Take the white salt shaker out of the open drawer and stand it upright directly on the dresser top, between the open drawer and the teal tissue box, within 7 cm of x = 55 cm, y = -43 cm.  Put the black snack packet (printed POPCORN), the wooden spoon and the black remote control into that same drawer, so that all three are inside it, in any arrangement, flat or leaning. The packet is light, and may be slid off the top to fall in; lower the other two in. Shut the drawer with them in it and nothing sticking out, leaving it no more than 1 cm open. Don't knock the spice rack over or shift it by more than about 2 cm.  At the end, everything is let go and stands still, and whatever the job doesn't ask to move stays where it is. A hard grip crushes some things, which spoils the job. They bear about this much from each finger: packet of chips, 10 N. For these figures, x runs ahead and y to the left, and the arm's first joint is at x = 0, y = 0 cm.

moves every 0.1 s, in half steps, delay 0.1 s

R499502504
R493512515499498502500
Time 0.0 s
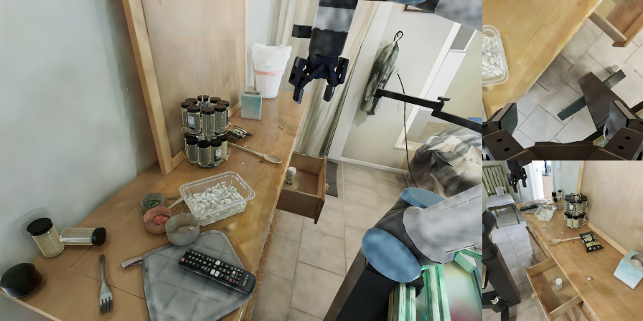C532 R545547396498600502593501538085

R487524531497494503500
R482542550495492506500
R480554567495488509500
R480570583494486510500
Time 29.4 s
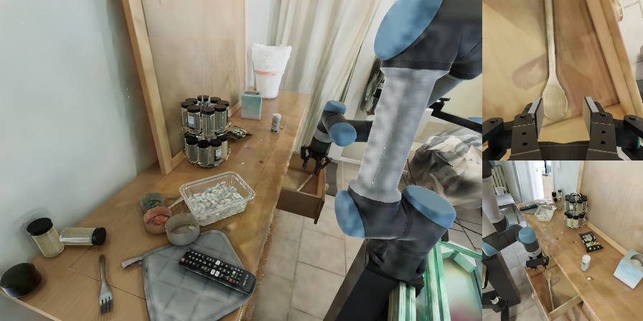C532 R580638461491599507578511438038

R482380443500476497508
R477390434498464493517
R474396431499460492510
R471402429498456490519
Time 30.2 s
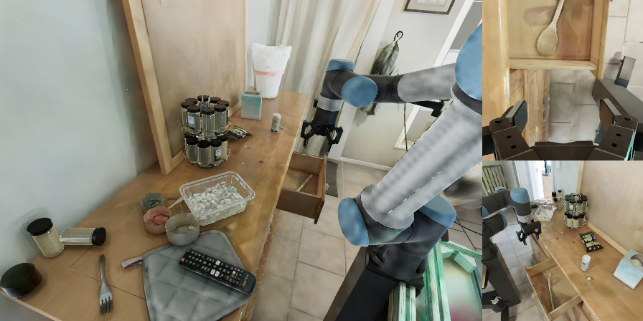C532 R571601437498600500598502479075

R486458470501480496500
R495482488500492497500
R498490496
hold
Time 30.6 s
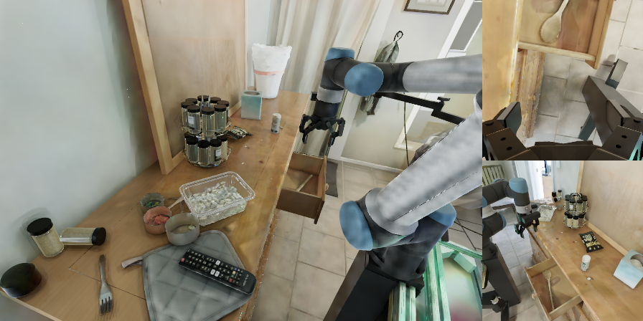C532 R570596433500600499599500487078

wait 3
R496498499502498501500
R478500495502492501500
R453500487500484500500
R424502478500474500500
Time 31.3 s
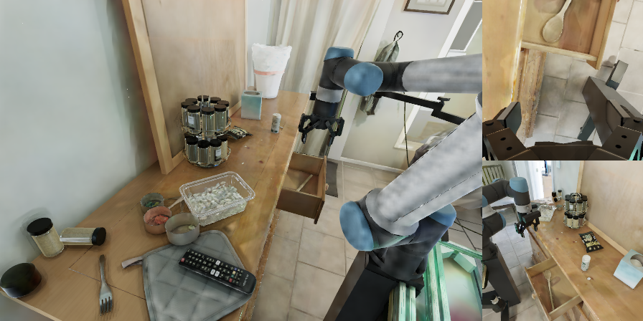C532 R566596432500600500600500492078

R402502467500466500500
R382504453500460500500
R367506435500456500500
R354508416500450500500
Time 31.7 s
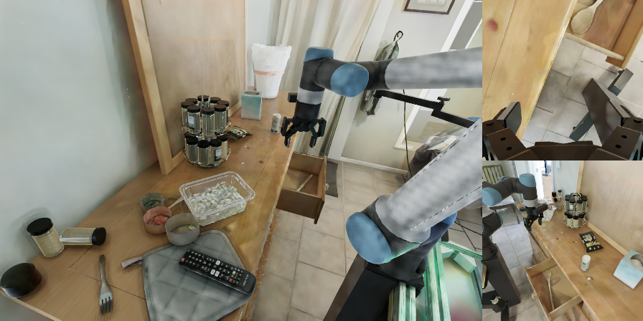C532 R550597426500600500599500512078

R346510394500446500500
R346514373500444500500
R352516349500444500500
R362520329500442500500
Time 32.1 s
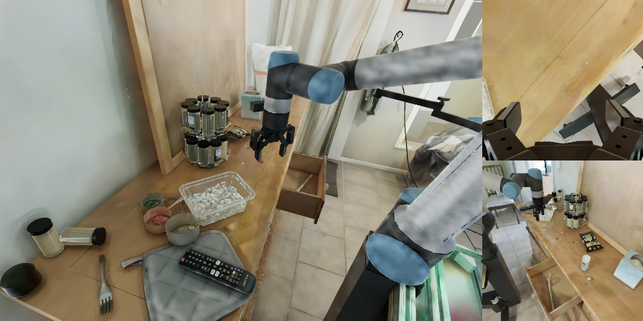C532 R519599402500600500587500549078

R375520313500442500500
R393524305500444500500
R414524302500448500500
R437524305500452500500
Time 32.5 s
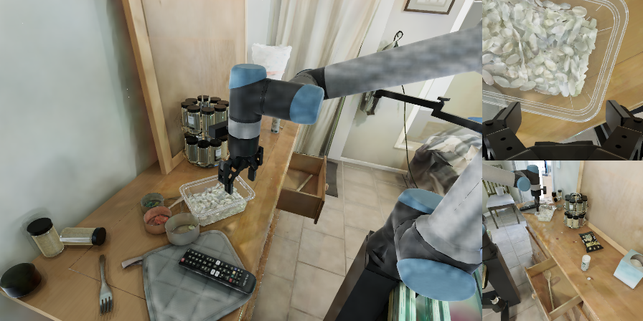C532 R499603367501600500565500576078

R453522317500456500500
R471522336500462500500
R483520362500468500500
R493516397500478500500
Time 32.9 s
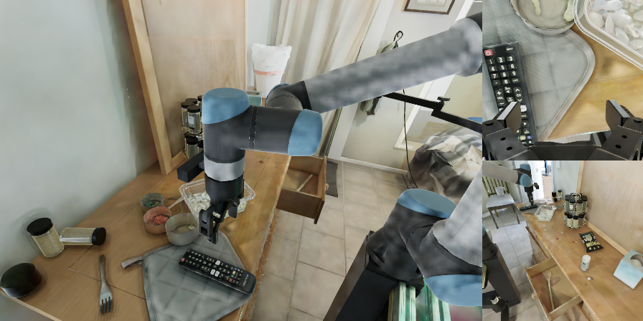C532 R492606339501600500545500589078

R496510436500486500500
R498504472
R498502493
hold
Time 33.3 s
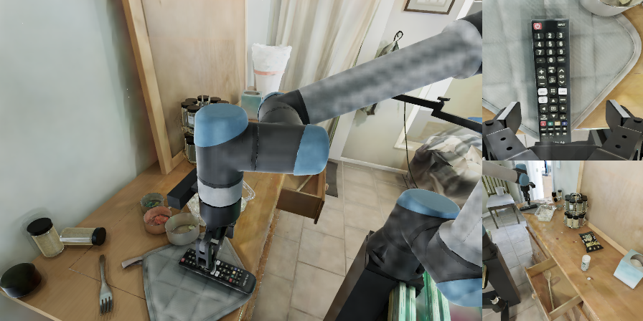C532 R492607328501600500537500593078

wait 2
R498510499
R500518497
R500528494
R501532493
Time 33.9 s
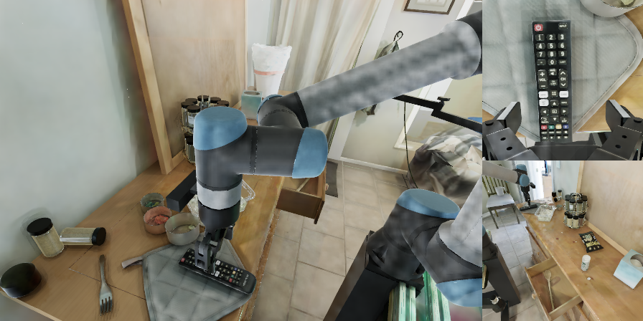C532 R491610328500600500537500593078

R502534491500500500494
R502534491500500500494
R502536491500500500492
R502536491
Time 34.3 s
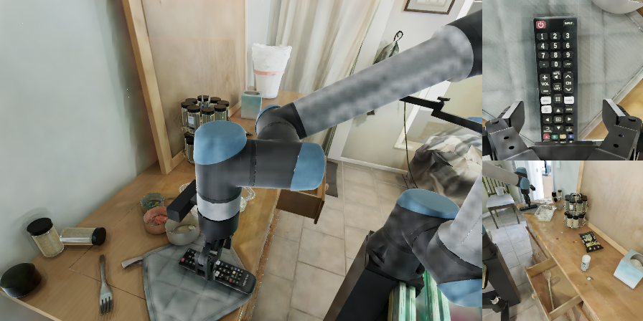C532 R491615327500600500537500593072

R504534493
R504530493
R504520495500498500460
R504510498500498500460
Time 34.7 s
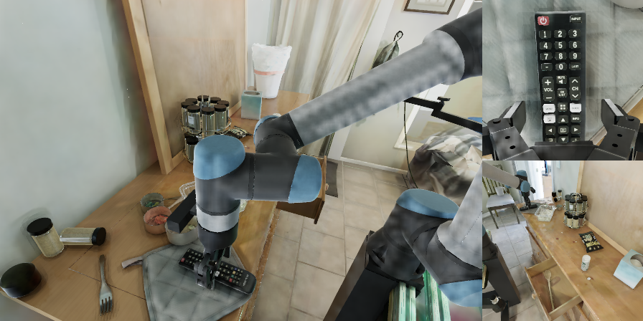C532 R491620325500600500537500593069

R504504501500500500460
R503502500501500498460
R503502500501500498460
R503502500498500499462
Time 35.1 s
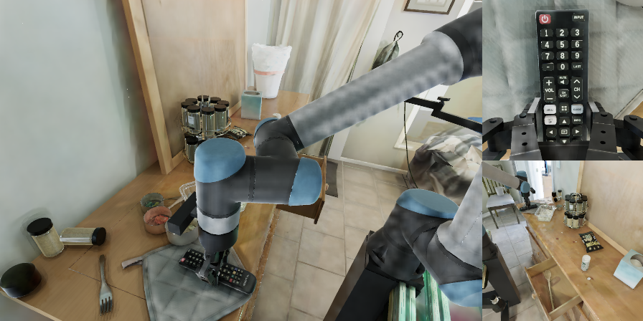C532 R491620325500600501537499593038

R503500500498500499462
R502500501500500500462
hold
hold
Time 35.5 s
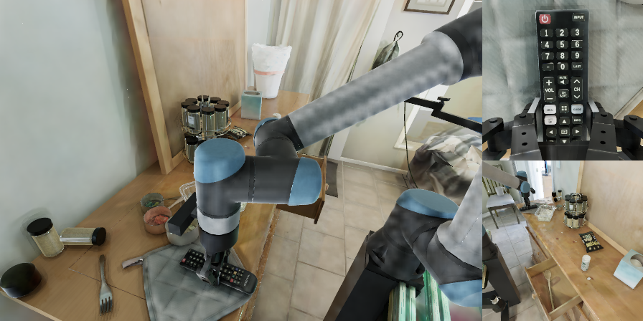C532 R491621326500600500537500593038

hold
hold
R498488499
R498478499
R502446501
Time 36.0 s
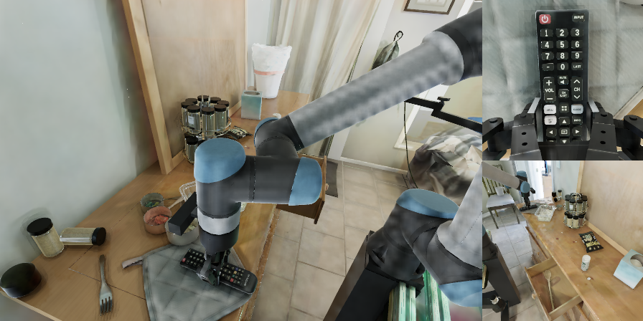C532 R491619325500600500537500593038

R503424505
R518406528
R532408548
R548416570499502502490
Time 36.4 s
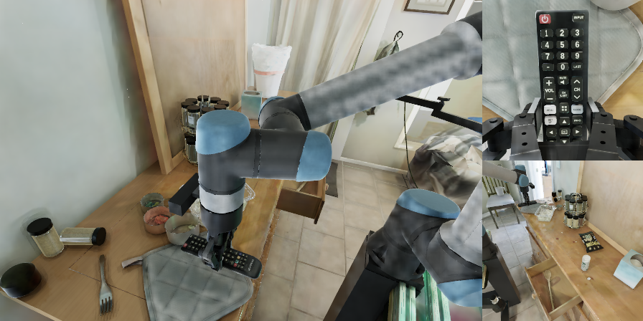C532 R494607328501600500537499593038

R555428575
R553440574
R548446567500502500490
R534464547
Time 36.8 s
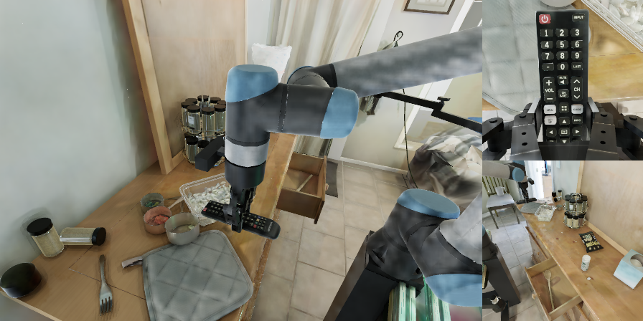C532 R504593342500600500538500593038

R524476533
R510490513
R505496507
hold
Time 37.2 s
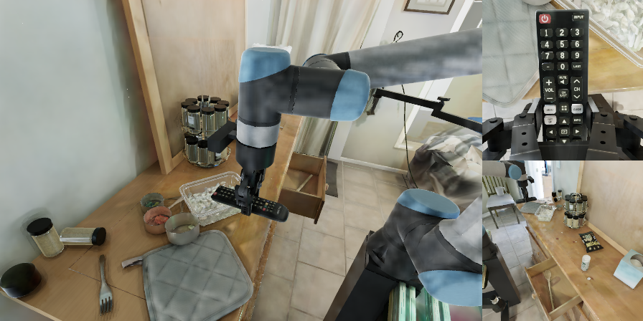C532 R507590346500600500538500592038

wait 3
R499502507500502500490
R497506526499508502490
R495512553499516502490
R494518581497526503490
R496522607495534503490
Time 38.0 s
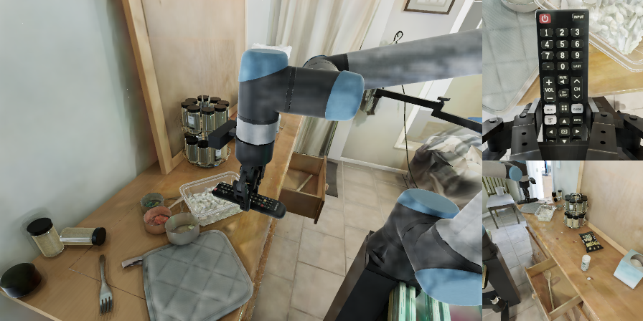C532 R506592354499600499546501589038

R501528632493540505490
R511532651493546505490
R524536667493552505490
R539540680495556506490
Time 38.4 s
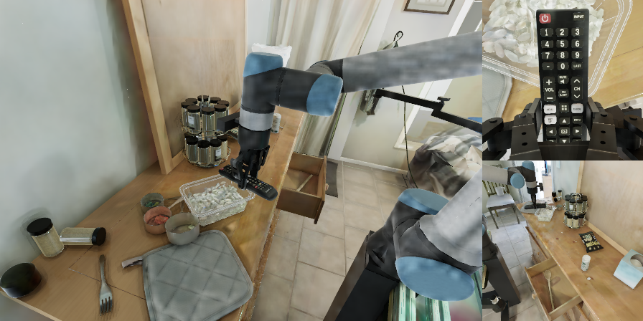C532 R507596377496600496565505576038

R557542687494560508490
R577544688495562509490
R595542685494564510490
R610542679495564509490
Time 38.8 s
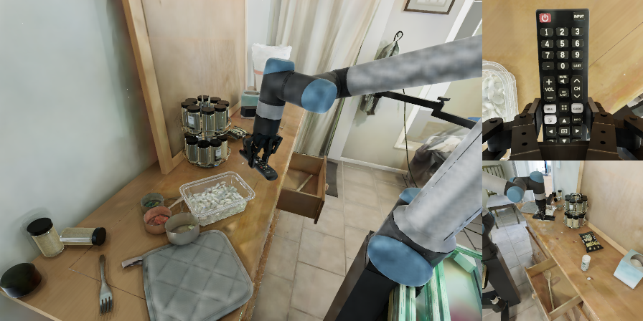C532 R518603410489599496588512546038

R625540668495564512490
R638540653497562510490
R648538635498560512490
R649534618499558510490
